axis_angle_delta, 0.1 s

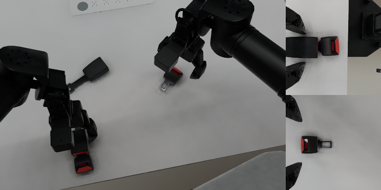R 525 -130 50, -6 7 -100, 75 66 0, 92. L 362 205 15, -34 1 -94, -1 100 1, 65. Camera 157 50 895, 34 -6 -94, -19 -98 0

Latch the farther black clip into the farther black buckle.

right position: -0.1 0.1 -0.1; rotation: -0.43 0.06 0.90 0.6; gripper: 9.2
left position: 0.2 -0.5 2.3; rotation: -0.90 -0.09 -0.42 0.6; gripper: 6.6
